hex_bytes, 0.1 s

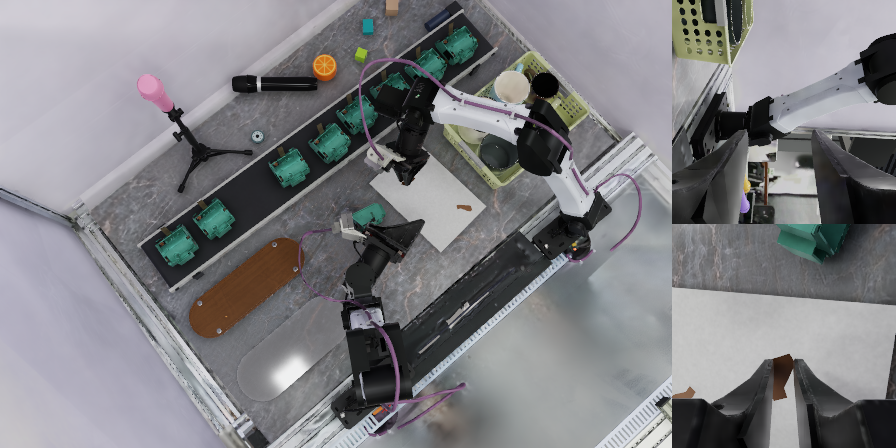R 153 1316 358, -25 68 -69, -72 34 61, 14. L 168 1240 239, 54 4 84, 0 -100 5, 38. Camera 1402, 0 98 19, 100 0 0

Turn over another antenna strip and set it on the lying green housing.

80D7C37DF81389D8A7DE880A80280A8067F67FA8D0
